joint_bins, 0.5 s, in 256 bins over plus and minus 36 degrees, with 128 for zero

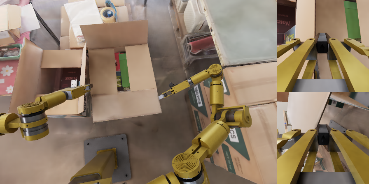R joints -67 19 78 -51 118 115 -28, 380 -455 284, -22 80 -56, 24 -51 -83, 0. L joints -16 101 8 -67 -82 74 -94, 489 -64 383, 43 -26 -87, -9 -97 24, 0. Camera 228 -247 1139, 24 -11 -96, -15 -99 8

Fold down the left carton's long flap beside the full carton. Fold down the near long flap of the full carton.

148 129 128 131 120 138 139 0 124 112 123 108 128 133 125 0
